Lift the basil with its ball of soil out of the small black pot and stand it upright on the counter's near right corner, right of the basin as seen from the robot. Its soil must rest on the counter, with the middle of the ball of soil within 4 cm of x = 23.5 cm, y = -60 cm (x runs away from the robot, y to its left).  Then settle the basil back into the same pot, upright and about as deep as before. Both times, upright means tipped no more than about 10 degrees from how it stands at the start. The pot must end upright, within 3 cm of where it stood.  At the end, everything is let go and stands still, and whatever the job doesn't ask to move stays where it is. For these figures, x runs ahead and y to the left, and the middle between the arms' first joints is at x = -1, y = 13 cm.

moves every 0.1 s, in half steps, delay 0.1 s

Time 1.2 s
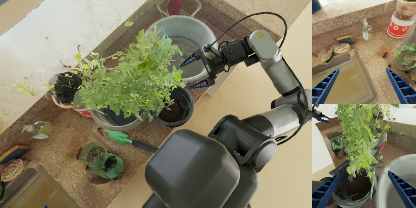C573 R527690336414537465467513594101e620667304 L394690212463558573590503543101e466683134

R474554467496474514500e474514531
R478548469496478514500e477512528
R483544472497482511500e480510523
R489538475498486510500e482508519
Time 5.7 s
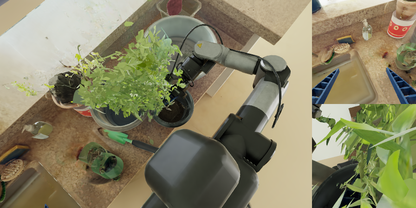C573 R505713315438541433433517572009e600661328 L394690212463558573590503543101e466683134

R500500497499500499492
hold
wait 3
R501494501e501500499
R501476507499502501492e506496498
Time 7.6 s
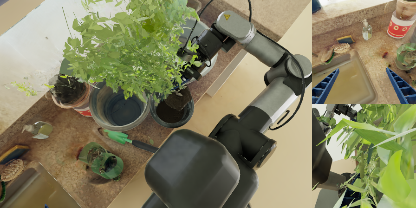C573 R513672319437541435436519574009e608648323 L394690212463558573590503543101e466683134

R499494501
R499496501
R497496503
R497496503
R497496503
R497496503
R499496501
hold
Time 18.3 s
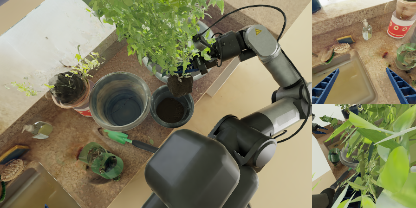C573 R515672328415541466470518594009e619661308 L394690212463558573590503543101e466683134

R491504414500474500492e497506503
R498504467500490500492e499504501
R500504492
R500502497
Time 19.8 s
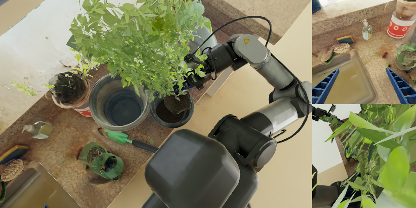C573 R513678319419540457461517590009e618664308 L394690212463558573590503543101e466683134

R478612506497502500492e491540492
R481618493e491540490
R484612482e491538490
R489592475499498499492e492530491
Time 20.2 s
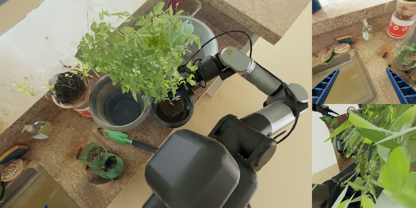C573 R509704320419540458462518591009e616672307 L394690212463558573590503543101e466683134

R493556480e493518495
R496520490e497508500
R497502497
hold
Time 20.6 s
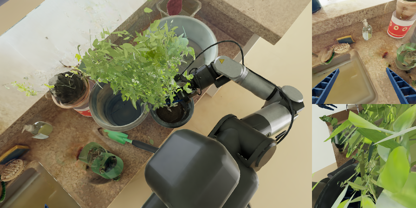C573 R508711317419540457462518590009e615675305 L394690212463558573590503543101e466683134

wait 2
R499502499
R499504499
R499506499
R500506500
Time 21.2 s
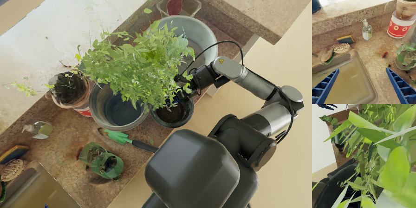C573 R508712317419540457461518590009e615675305 L394690212463558573590503543101e466683134

R500504500
R500504500
R500504500501500501540
R500502500501500501540
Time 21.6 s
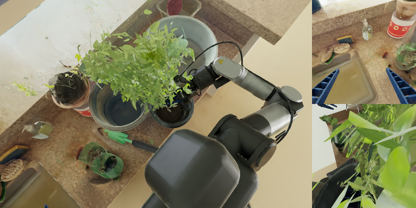C573 R508713317419540457461518590018e615676305 L394690212463558573590503543101e466683134

R500502500500500500530
R501502501501500499511
hold
R501504499
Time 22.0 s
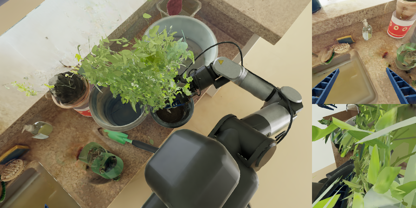C573 R508713317419540458461517591048e615676305 L394690212463558573590503543101e466683134

hold
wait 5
R511502503e503494500
R540504515497498497500e513478499
R575502530496500496500e521454497
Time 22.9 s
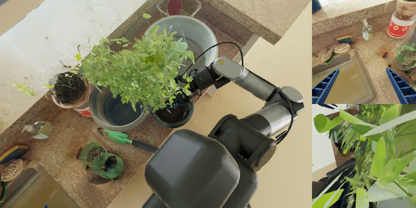C573 R511713318420540456460518590048e617673305 L394690212463558573590503543101e466683134

R598492541496502498500e530434495
R609478547e529422496
R607462554501504501500e521418500
R592448555505504509500e514420501
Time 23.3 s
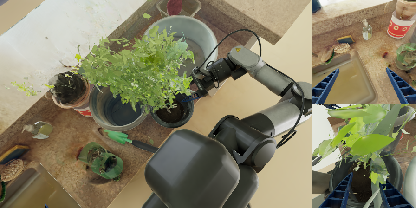C573 R531707327418538456460518590048e621660305 L394690212463558573590503543101e466683134

R575444551506504510500e505430506
R553452541508504509500e500446506
R531470526507502505500e500466503
R514490509e499486501
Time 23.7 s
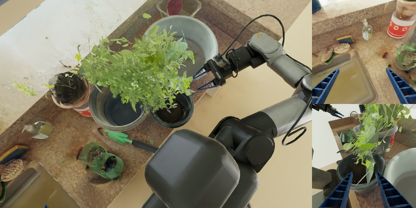C573 R542698334415534459460511591048e622649305 L394690212463558573590503543101e466683134

R503496503
hold
hold
hold
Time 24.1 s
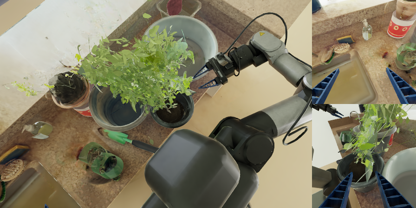C573 R543697335415534460461510591048e622648306 L394690212463558573590503543101e466683134

hold
hold
hold
hold
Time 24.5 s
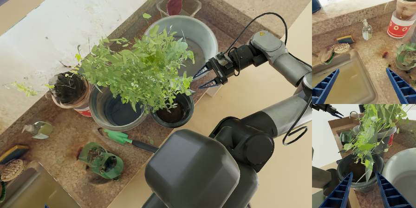C573 R543697335415534460461510591048e622648306 L394690212463558573590503543101e466683134

hold
hold
hold
hold
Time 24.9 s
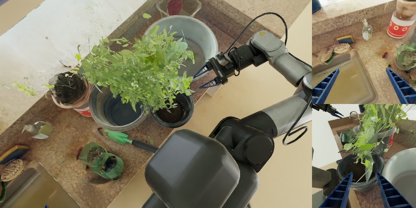C573 R543697335415534460461510591048e622648306 L394690212463558573590503543101e466683134

hold
hold
hold
hold
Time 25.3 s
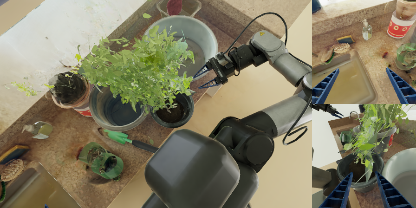C573 R543697335415534460461510591048e622648306 L394690212463558573590503543101e466683134

done
